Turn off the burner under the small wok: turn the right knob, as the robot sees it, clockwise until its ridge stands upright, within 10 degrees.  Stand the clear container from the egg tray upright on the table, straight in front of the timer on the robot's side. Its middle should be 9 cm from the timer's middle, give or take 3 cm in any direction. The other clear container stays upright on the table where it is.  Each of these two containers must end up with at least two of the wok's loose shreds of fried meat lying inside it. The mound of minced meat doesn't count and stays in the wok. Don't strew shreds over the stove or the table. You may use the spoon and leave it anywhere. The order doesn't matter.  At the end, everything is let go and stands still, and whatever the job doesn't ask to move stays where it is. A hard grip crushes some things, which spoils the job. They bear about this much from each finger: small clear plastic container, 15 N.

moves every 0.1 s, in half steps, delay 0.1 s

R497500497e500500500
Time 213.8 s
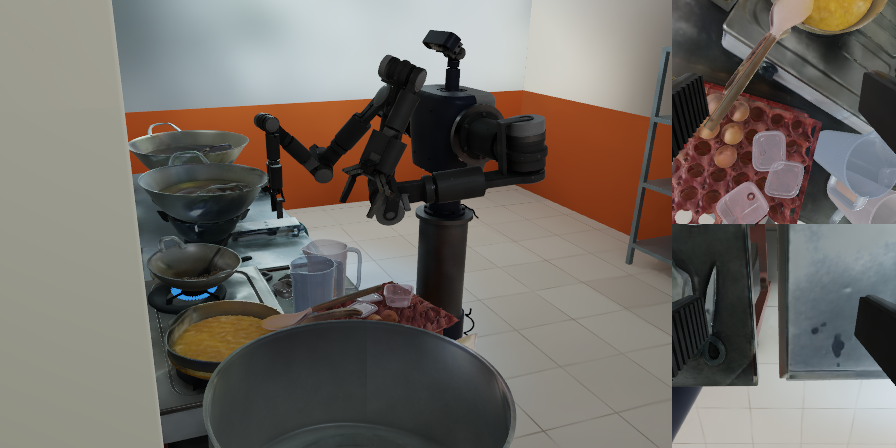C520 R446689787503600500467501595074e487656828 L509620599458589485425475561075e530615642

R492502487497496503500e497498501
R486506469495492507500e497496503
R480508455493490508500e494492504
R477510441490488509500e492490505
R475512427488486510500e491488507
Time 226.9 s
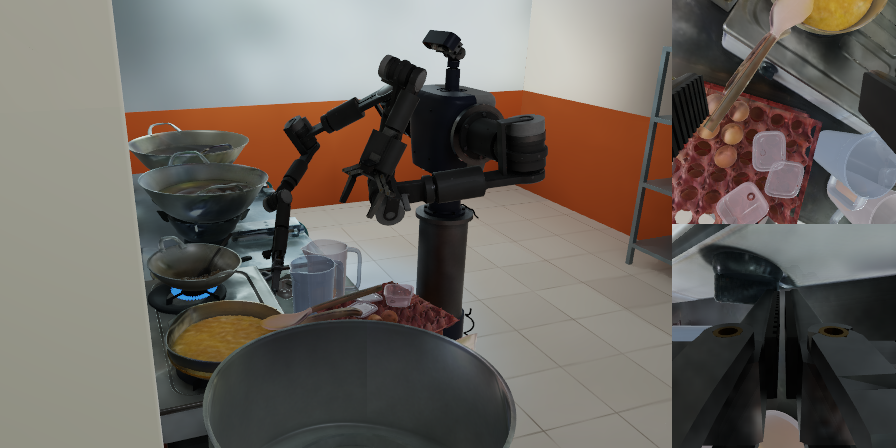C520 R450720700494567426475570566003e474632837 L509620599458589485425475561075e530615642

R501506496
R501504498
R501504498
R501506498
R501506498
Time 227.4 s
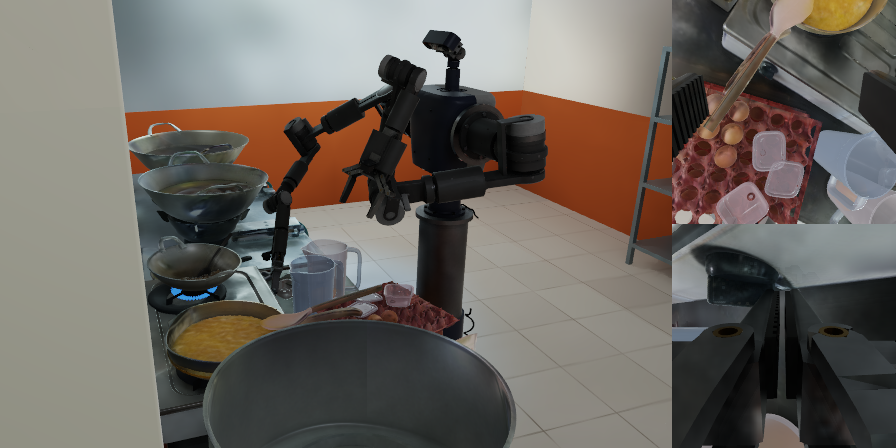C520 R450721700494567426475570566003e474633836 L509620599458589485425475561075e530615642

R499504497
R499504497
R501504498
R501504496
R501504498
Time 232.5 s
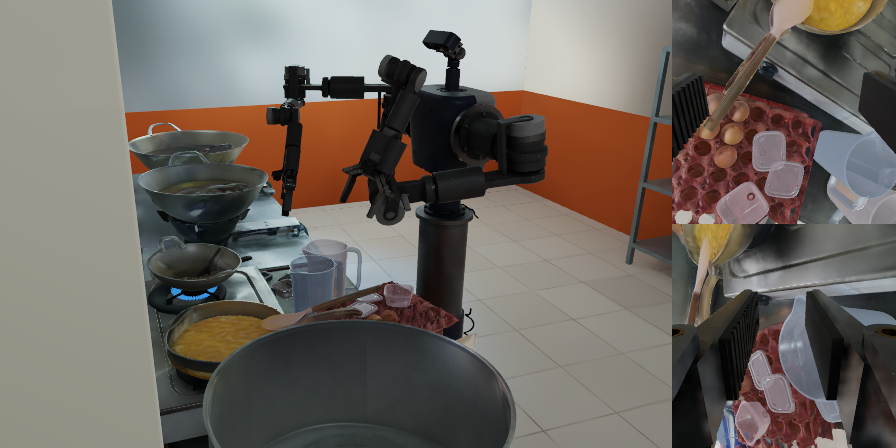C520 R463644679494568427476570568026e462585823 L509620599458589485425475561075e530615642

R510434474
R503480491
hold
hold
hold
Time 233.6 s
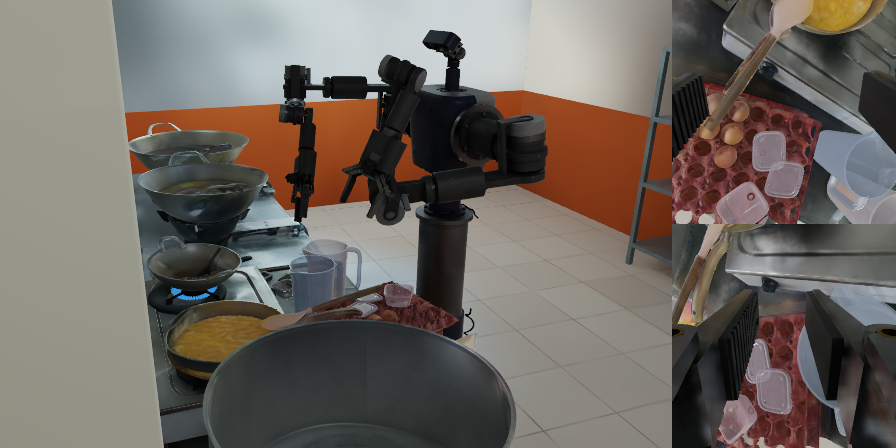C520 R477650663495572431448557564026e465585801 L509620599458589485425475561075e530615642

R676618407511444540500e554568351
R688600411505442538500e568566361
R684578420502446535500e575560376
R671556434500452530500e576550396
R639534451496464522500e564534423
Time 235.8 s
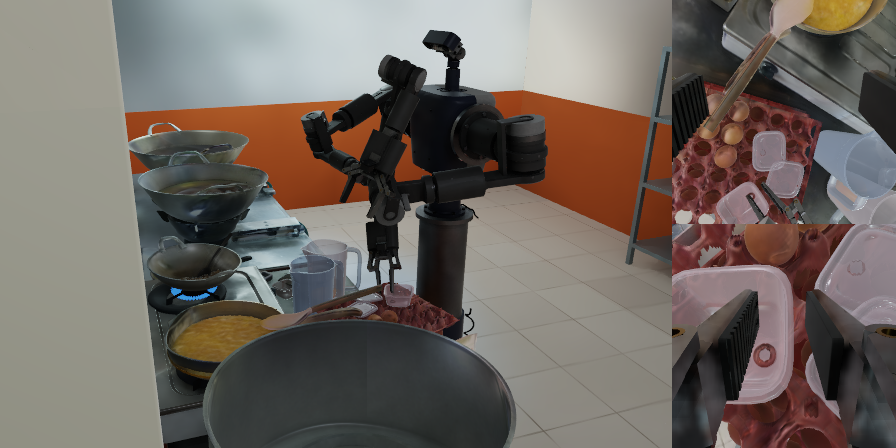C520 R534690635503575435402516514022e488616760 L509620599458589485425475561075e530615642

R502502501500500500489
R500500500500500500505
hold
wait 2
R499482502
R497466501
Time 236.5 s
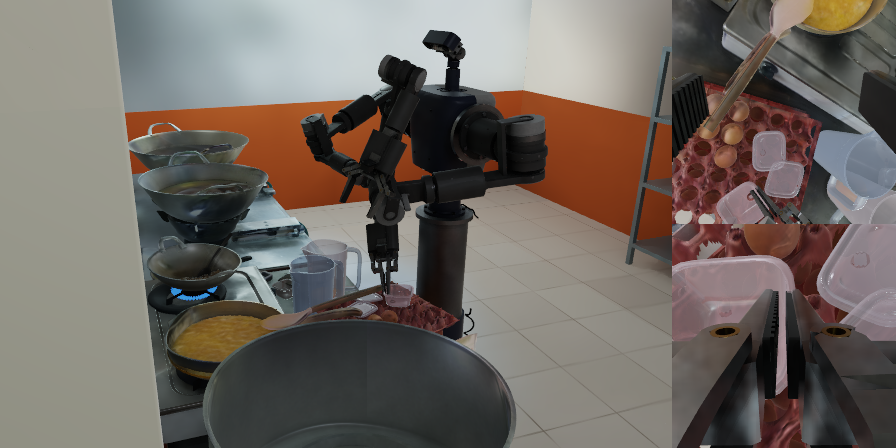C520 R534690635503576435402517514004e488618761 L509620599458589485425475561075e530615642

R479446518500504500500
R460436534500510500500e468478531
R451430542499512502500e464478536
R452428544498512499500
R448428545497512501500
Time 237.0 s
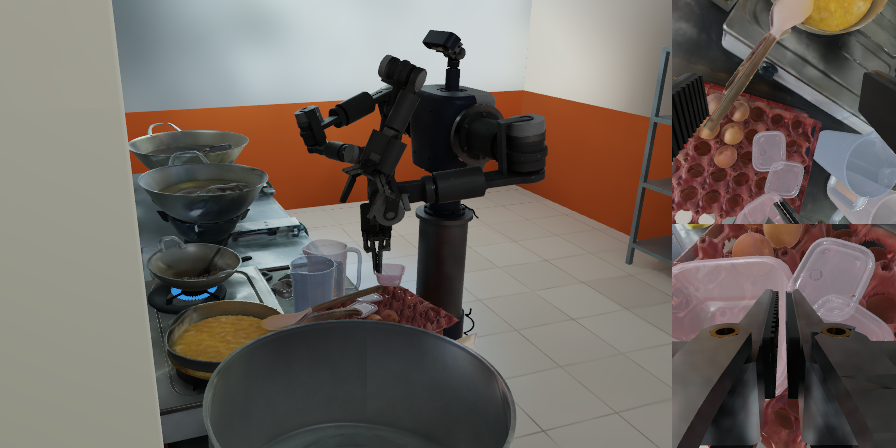C520 R527676643499576435404517521004e482612766 L509620599458589485425475561075e530615642

R447428547499512502500
R446428549499512502500
R441426551499512502500
R441430551499512502500
R440430553498512499500
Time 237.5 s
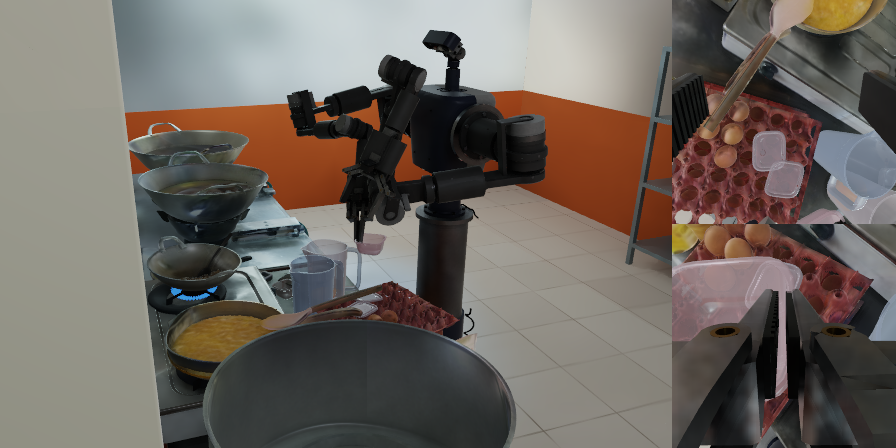C520 R514658656491576435407517532004e473600777 L509620599458589485425475561075e530615642

R440428555498512499500
R434426559499512502500
R433426561499512502500e476434566
R431428562499514502500e480432572
R426428563499514504500
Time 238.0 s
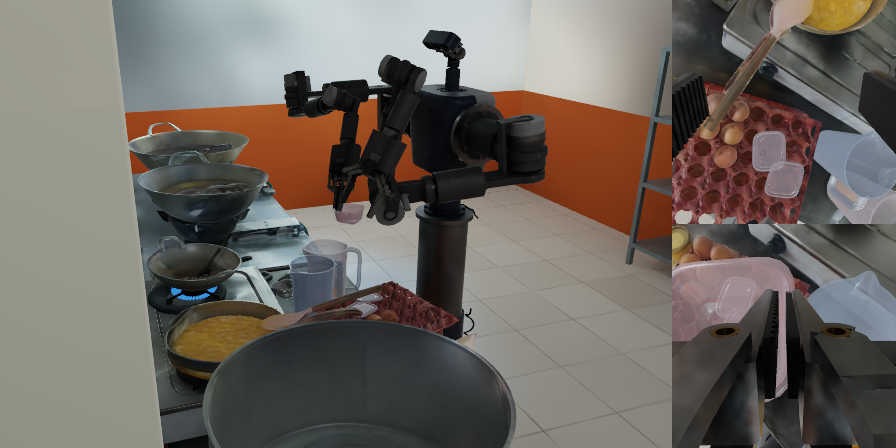C520 R499640672485576437411517542004e466588791 L509620599458589485425475561075e530615642

R428426563497512501500
R456454539498508499500
R481484510e500480517
Re501488503
hold
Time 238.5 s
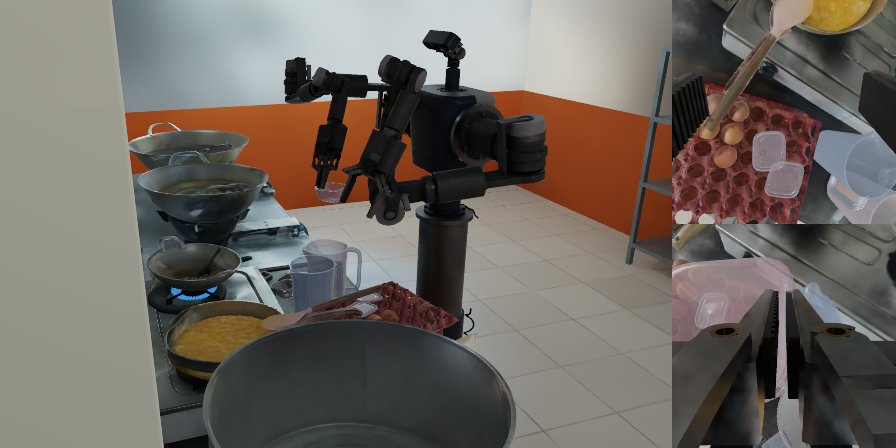C520 R488629682480575437414517548004e464579804 L509620599458589485425475561075e530615642

hold
hold
R488508504499502502500e499502508
R451528512497510501500e494514528
R403558527493520502500e490532558
R366592552491528501500e489548588
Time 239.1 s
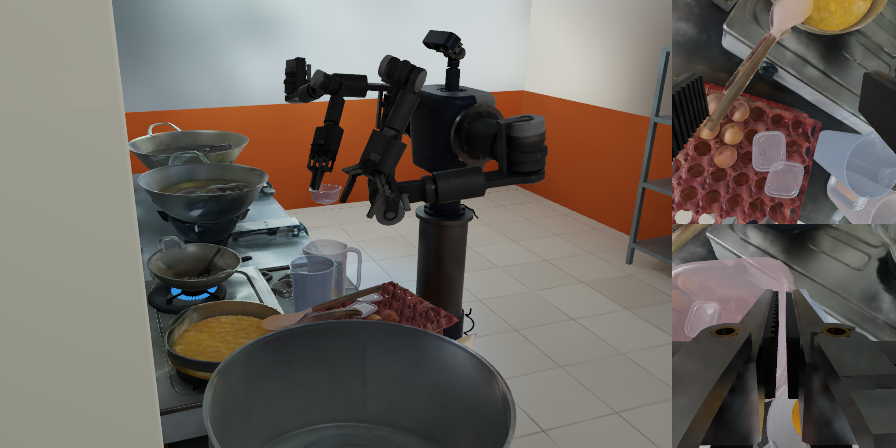C520 R480631682476573436416517552004e464580809 L509620599458589485425475561075e530615642

R348624583493530502500e494560611
R344652618496530505500e504566631
R362674652499528504500e517566642
R393684678501524503500e532558648
R434692699506520500500e545550646
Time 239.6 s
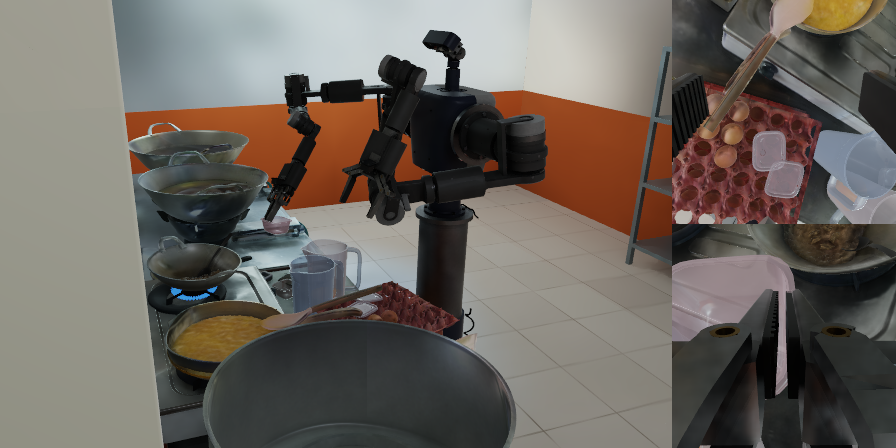C520 R443666708457567439430519569004e465595838 L509620599458589485425475561075e530615642

R479690710510512497500e557540642
R520674703511506493500e564526629
R546646685510504491500e564514611
R560618658509502488500e557506589
R560588622508500490500e546500566
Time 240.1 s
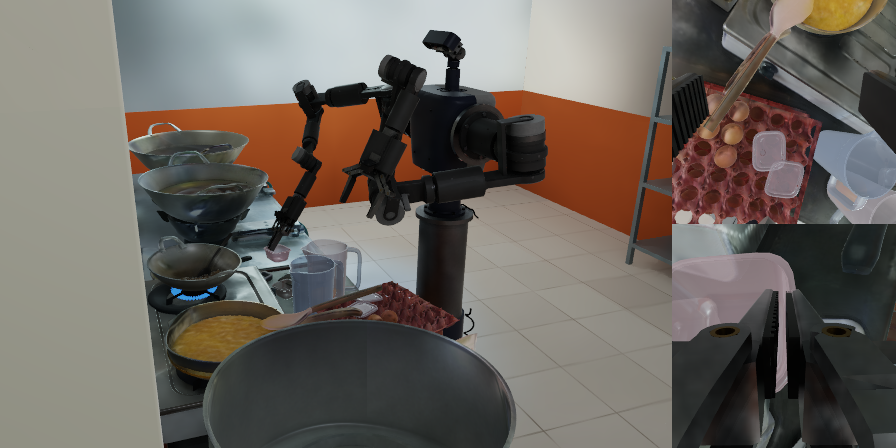C520 R444708756456572446436517575004e478603870 L509620599458589485425475561075e530615642

R537550573505500493500e527498537
R516520531e512498515
R503504510
hold
hold
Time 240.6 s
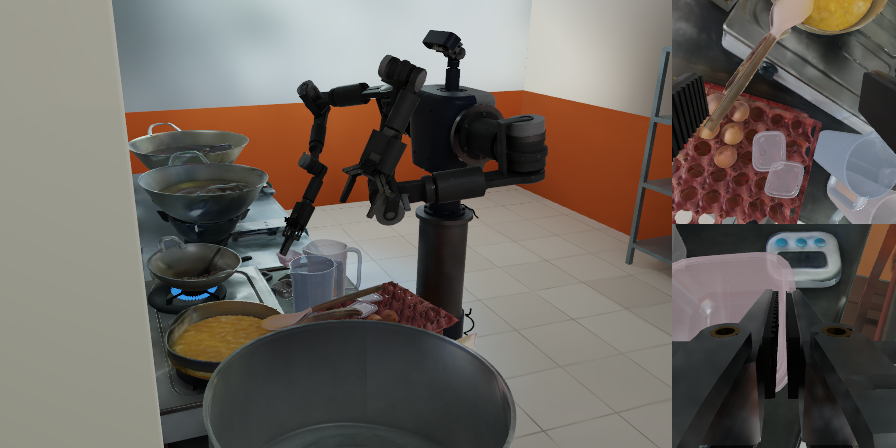C520 R451717769459575448436518575004e483603878 L509620599458589485425475561075e530615642

hold
R491508497
R483516494
R481520493
R481520493
R481520493
R487514495
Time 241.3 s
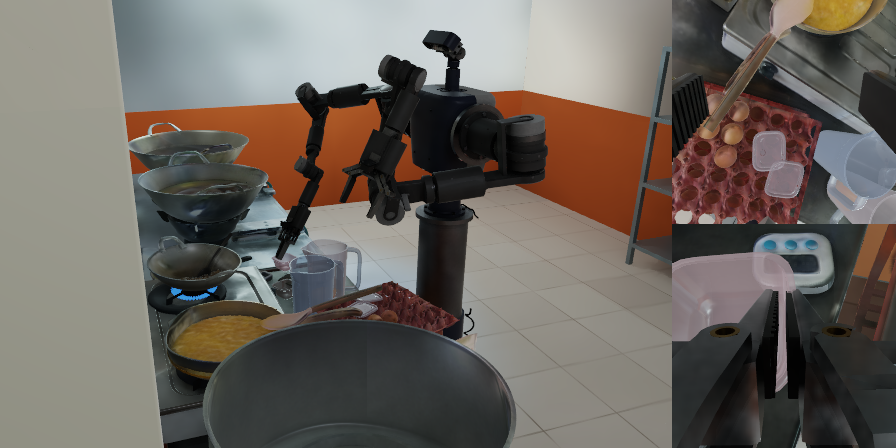C520 R446721768459575448437518575004e482605875 L509620599458589485425475561075e530615642

R494518494
R495524492
R499524491
R501520492
R502510494500500500520
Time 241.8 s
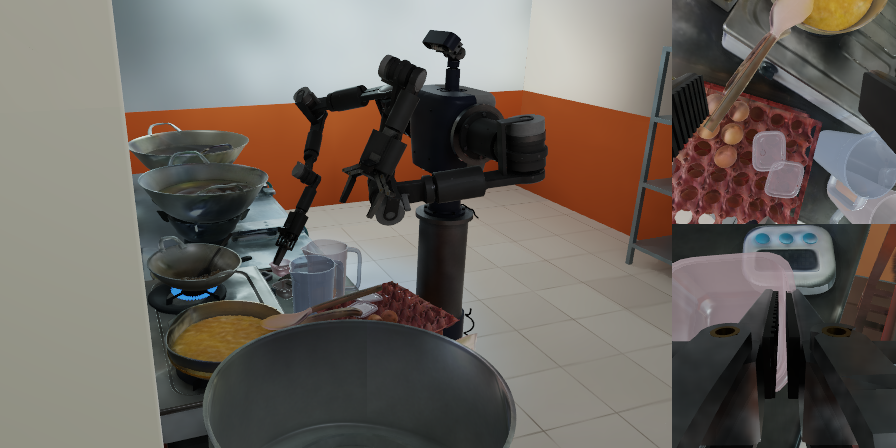C520 R445726766459575448437517575004e481608873 L509620599458589485425475561075e530615642

R503504499500500500520
R500500500500500500513
hold
hold
hold
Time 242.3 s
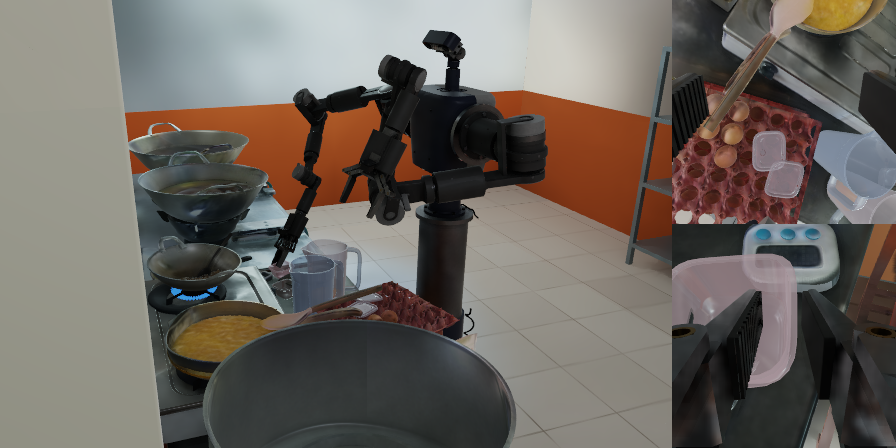C520 R445727766459575448436517575022e481608872 L509620599458589485425475561075e530615642

hold
R505464515
R511428529
R483412505501504504500
R458412474504510506500
R449410454504510506500e464446457
R443406445502508507500e463442450
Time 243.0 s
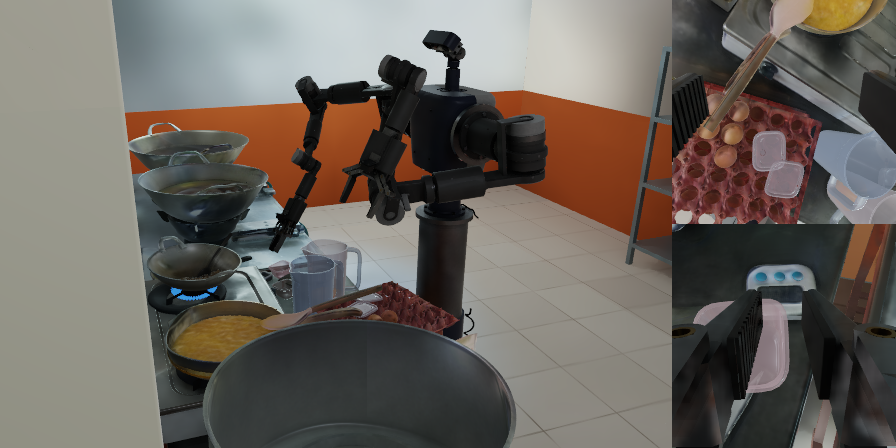C520 R441711767456576453441515579022e480598873 L509620599458589485425475561075e530615642

R437408445501506509500
R433410450504508508500
R432412448504510508500
R432412441502510507500
R461446460501504504500
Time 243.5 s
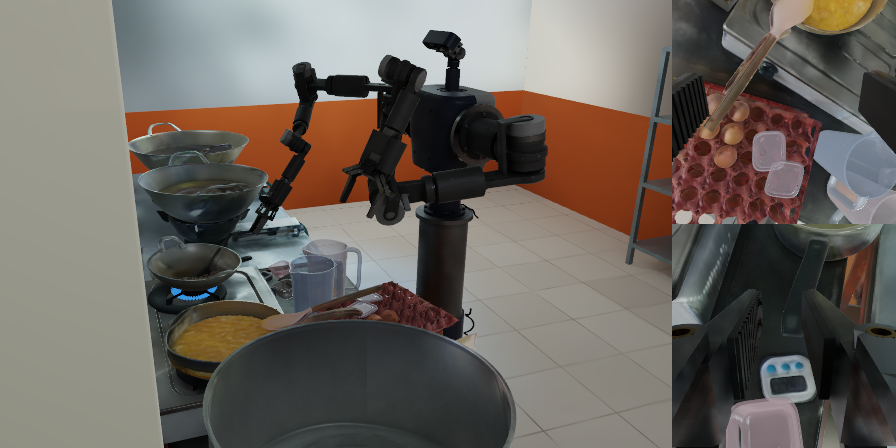C520 R426689754448575460448509585022e472586861 L509620599458589485425475561075e530615642

R487480483e493482483
Re498490493
hold
hold
R491494490499500502500e496502492
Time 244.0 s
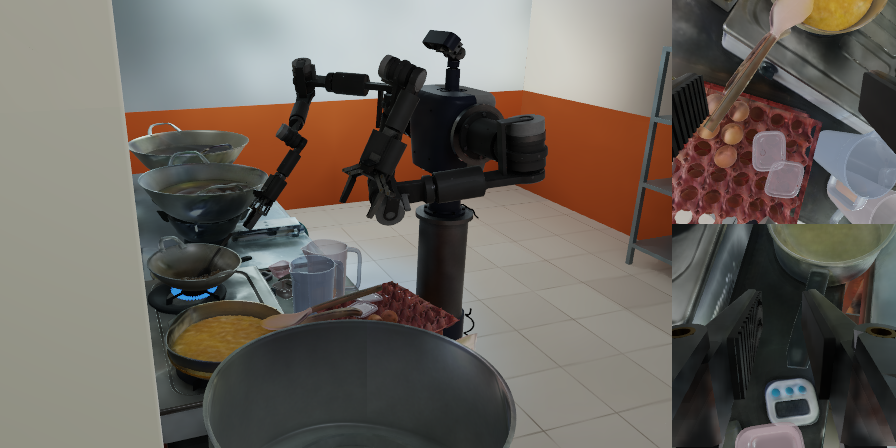C520 R423685751447575460448508585022e470582856 L509620599458589485425475561075e530615642

R464482459499498508500e488510470
R432466418498496516500e475524440
R411452376498494523500e469540410
R404442344495496526500e467554386
R408438326492500523500e474566365
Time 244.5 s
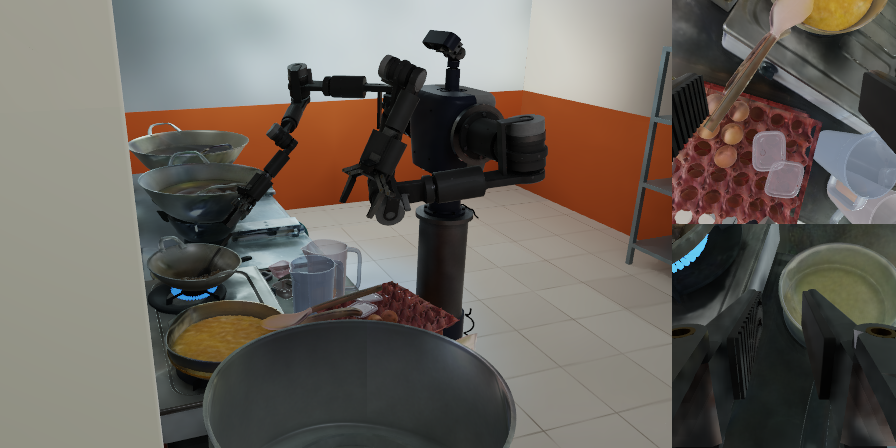C520 R405674731437565458445501584022e466588842 L509620599458589485425475561075e530615642

R422446323493502519500e487574355
R439464329493508512500e502582343
R462496346495512502500e519586341
R488528368496514494500e537584345
R514564392499514485500e550578356
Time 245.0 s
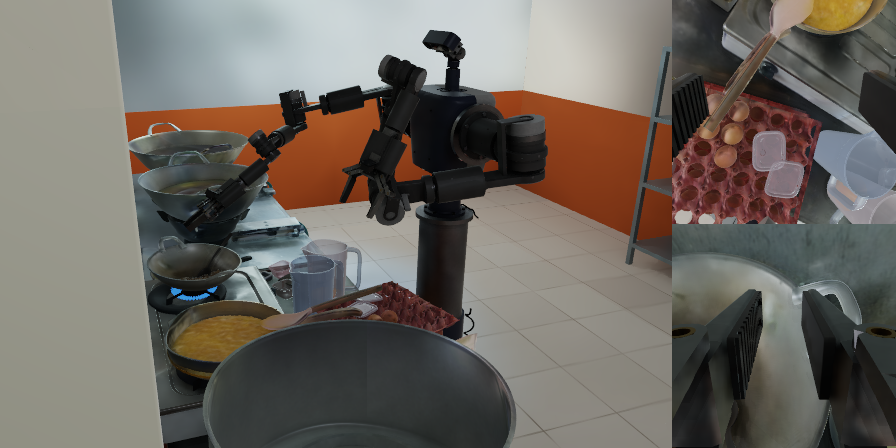C520 R385664691426554461452498588022e465607805 L509620599458589485425475561075e530615642

R538590414506514479500e560568369
R557604436507512475500e563558385
R569604451507508475500e558544410
R564584466507504481500e547530436
R543552482504502489500e529516462
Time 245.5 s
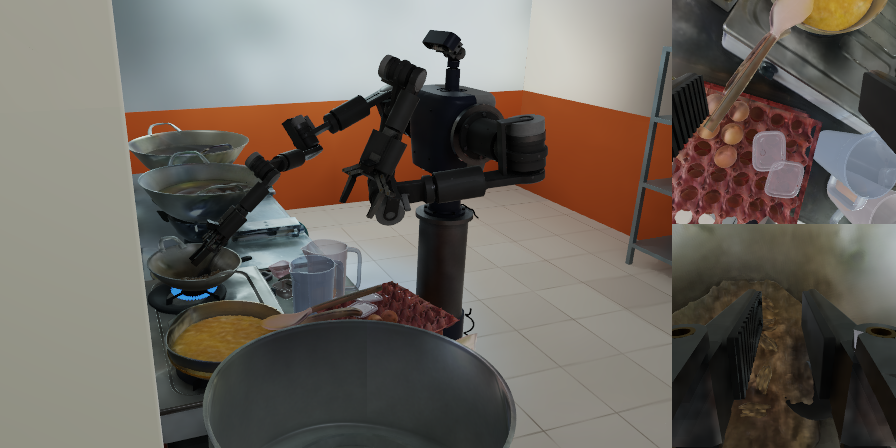C520 R394686675433568472462500592022e478622777 L509620599458589485425475561075e530615642

R520520490e512506483
R506504496
hold
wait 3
R500510506
R499520515
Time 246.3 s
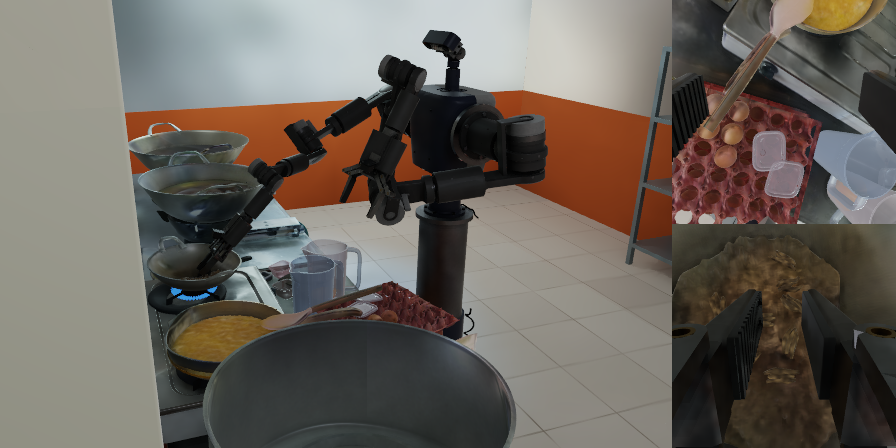C520 R398691673435571473462500593022e481624773 L509620599458589485425475561075e530615642

R497518514
R501516504
R503518497
R503518497
R502514501
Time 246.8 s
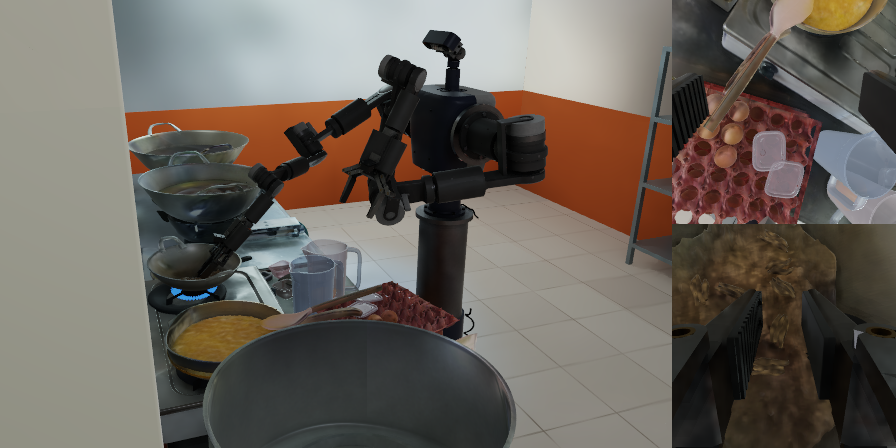C520 R398695675435571473462500593022e481626774 L509620599458589485425475561075e530615642

R502506501500500500495
R502502501500500500495
R500500500500500500495
R500500500500500500495
R500500500500500500495
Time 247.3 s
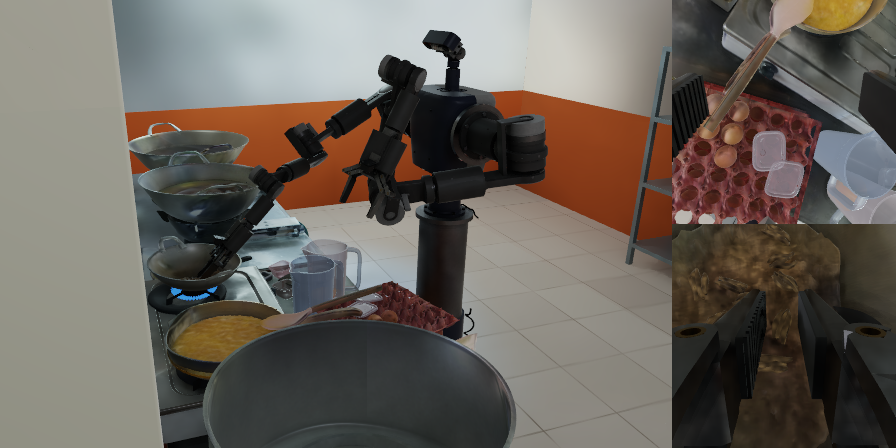C520 R398696675435571473462500592017e482627774 L509620599458589485425475561075e530615642

R500500500500500500495
R500500500500500500495
R500500500500500500495
R500500500500500500495
R500500500500500500495
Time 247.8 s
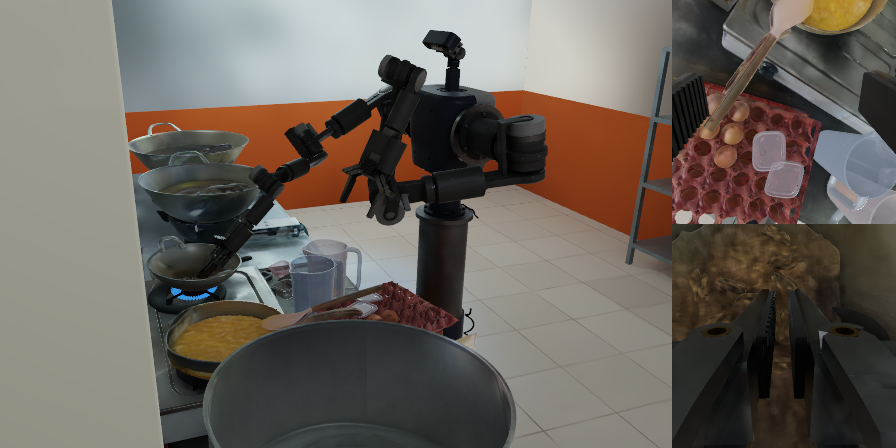C520 R398696675435571473462500592007e482627774 L509620599458589485425475561075e530615642

R500500500500500500495
R500500500500500500495
R500500500500500500495
R497486501500500500508
R495472502
R513452517
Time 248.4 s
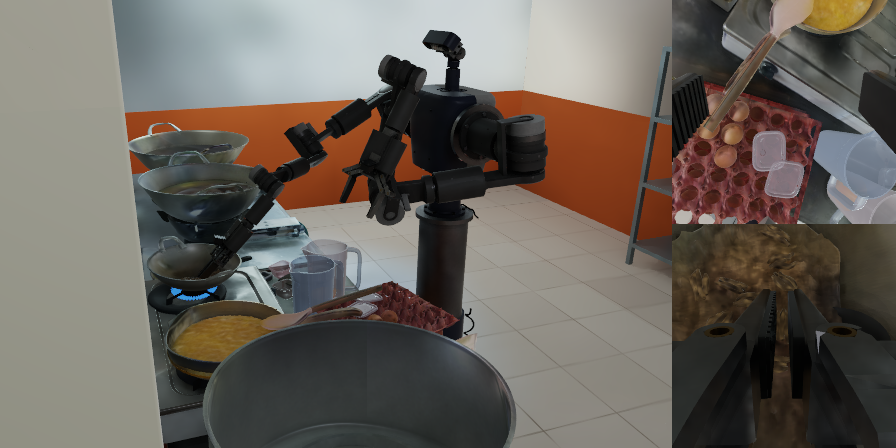C520 R399696675435572474462500593006e481626775 L509620599458589485425475561075e530615642

R530434530
R535428538
R535428538
R539428540
R541426540
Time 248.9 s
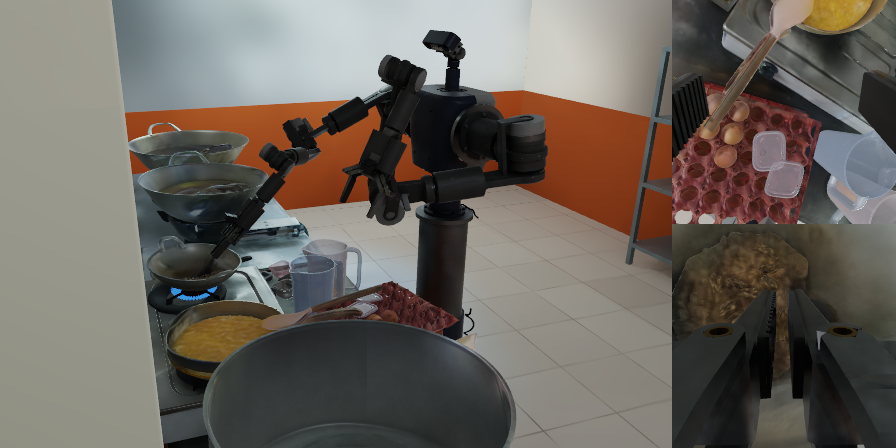C520 R408680683436572474462500593006e475625786 L509620599458589485425475561075e530615642

R543426541
R544424544
R547422547
R548422545
R551422548
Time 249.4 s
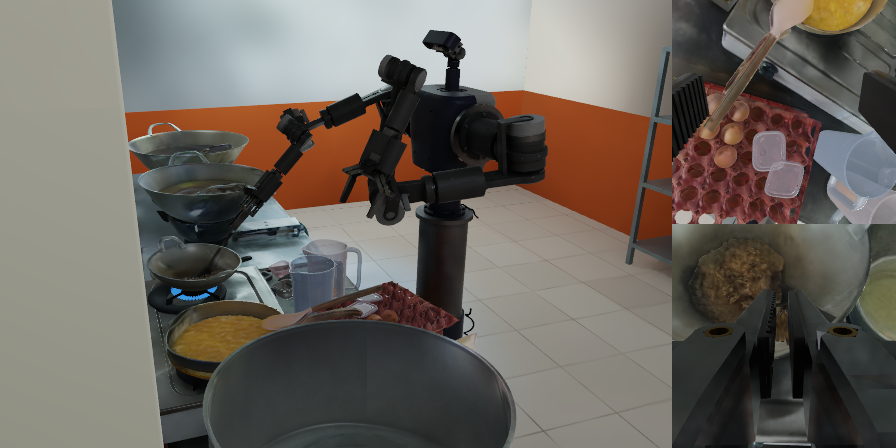C520 R422661695436572474462500593006e469619795 L509620599458589485425475561075e530615642

R552424549
R530454530
R503484503
R500498500
hold
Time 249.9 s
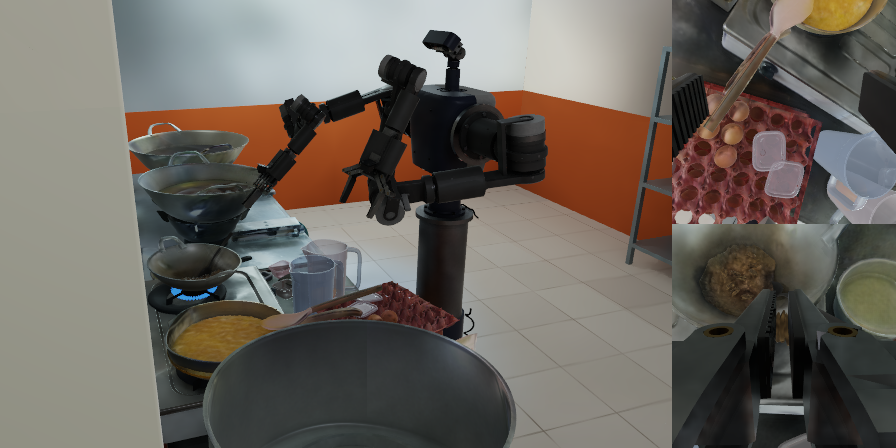C520 R430649703435571473462500592006e467614800 L509620599458589485425475561075e530615642

hold
R500510500503498499500e499498502
R504538508505494498500e496494518
R511574521510488495500e490488539
R516608544516486491500e487480559
R519638571519486483500e486474574
R524654598519488477500e488470585
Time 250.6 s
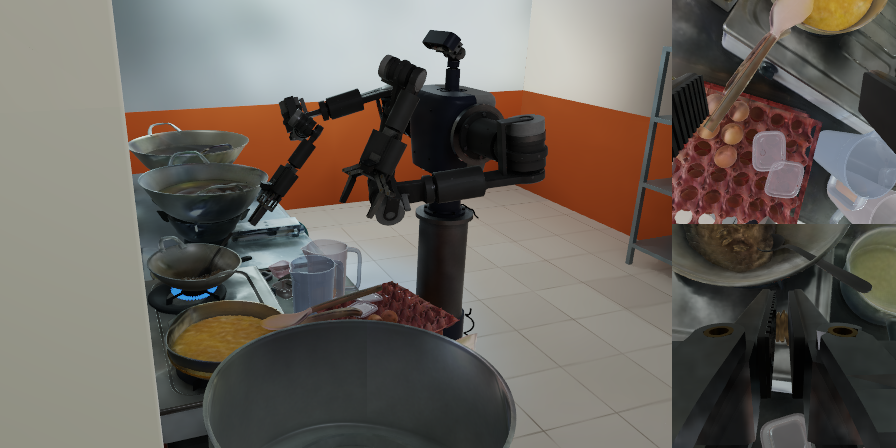C520 R434668707443578473452496588006e465611809 L509620599458589485425475561075e530615642

R532664629518494473500e492468593
R536658653517502470500e496464594
R539642663515508469500e502464588
R538620660513512471500e505466580
R535592643509516476500e507470569
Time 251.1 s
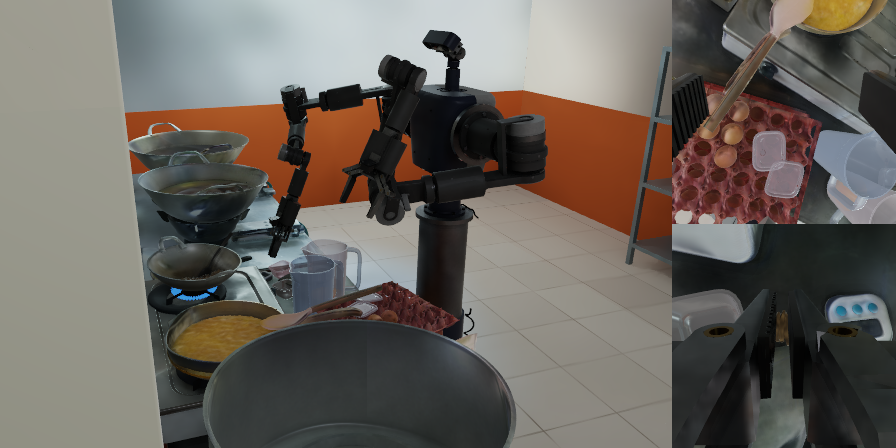C520 R446708741468593483449498586006e464603831 L509620599458589485425475561075e530615642

R527564612506516483500e507478551
R515536569506510489500e506488530
R504514529e502496511
R500502506
hold
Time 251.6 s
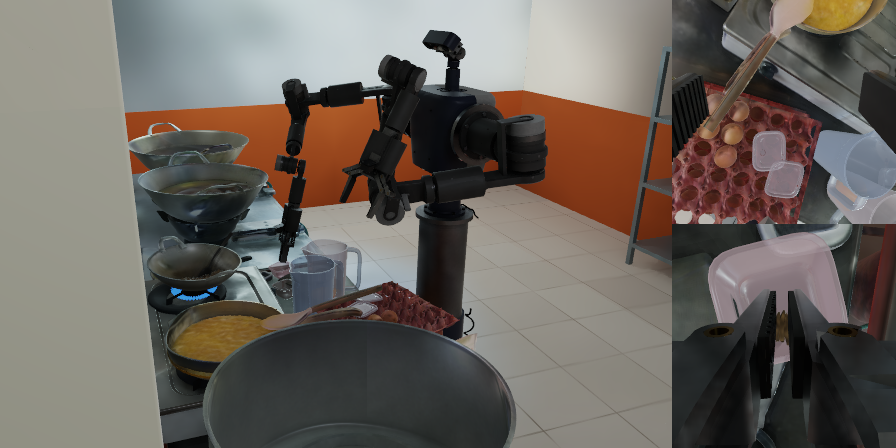C520 R451720761478597490457499590006e465599841 L509620599458589485425475561075e530615642

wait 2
R498510493
R495518485
R496518488
R498522493
R500528500
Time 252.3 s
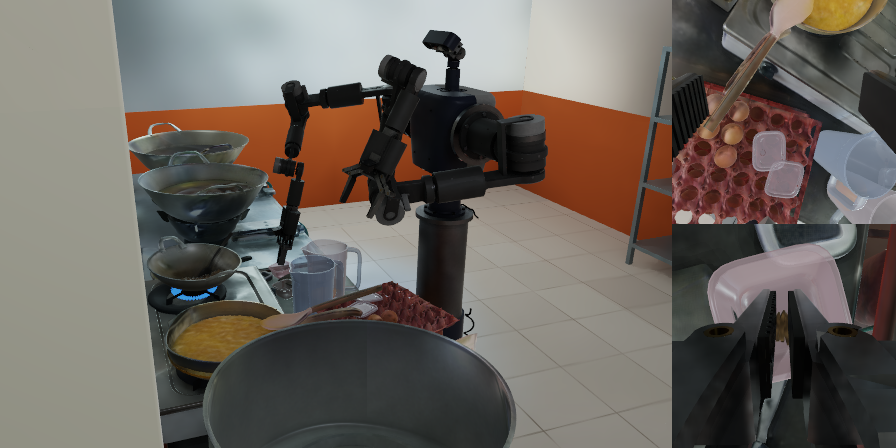C520 R449723759478597490458499591006e464601839 L509620599458589485425475561075e530615642

R503530503
R503524503
R502512501500500500514
R502500501500500500509
R506506494500498500506
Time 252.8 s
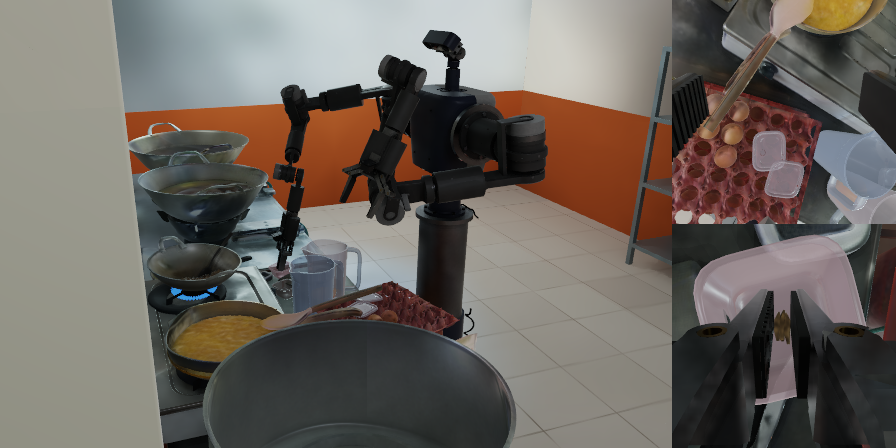C520 R449728759478597490458500591012e465604838 L509620599458589485425475561075e530615642

R511516487
R510514491
R512506491
R513500488
R514498484
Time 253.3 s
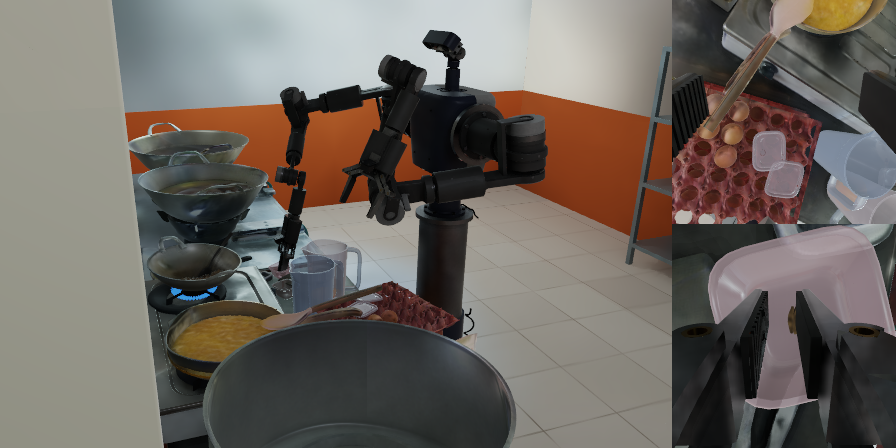C520 R451730757477597490457499591015e464605836 L509620599458589485425475561075e530615642

R512498483
R505490493
R494482504
R492452505
R495424502
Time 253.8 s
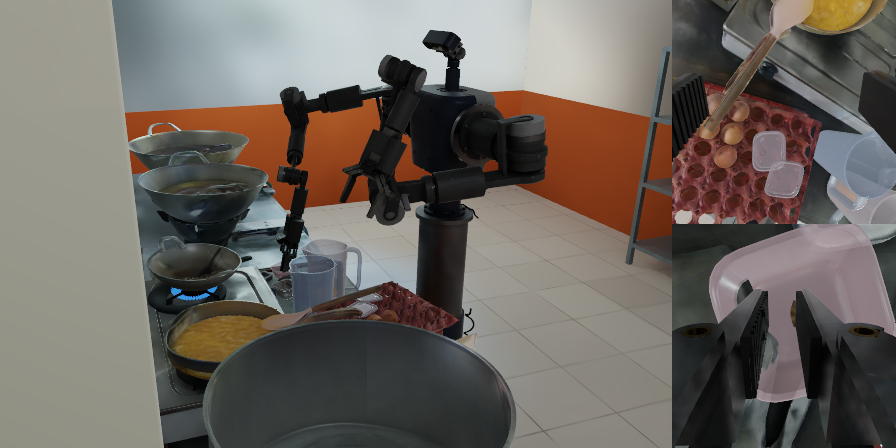C520 R453727756478597490457499590015e464604834 L509620599458589485425475561075e530615642

R489420471494488506516
R482428444487474512516
R485430437487470512511
R486432438487470512500e499456497
R485430431487470512500e498456493
